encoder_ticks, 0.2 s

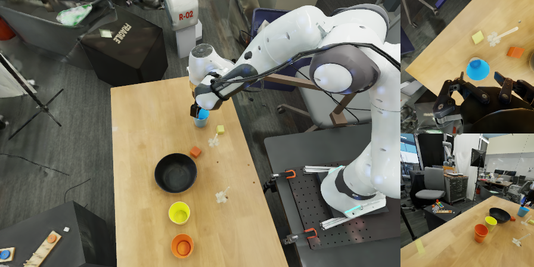R joints -39 34 -2 -111 -1 147 -7, 469 -417 108, 0 -4 -100, 54 84 -4, 88. Camera 546 222 1006, -6 -50 -86, -99 11 0
1601,2429,2025,785,2034,3719,1964,88

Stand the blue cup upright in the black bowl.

1572,2438,2045,807,2058,3690,1926,88
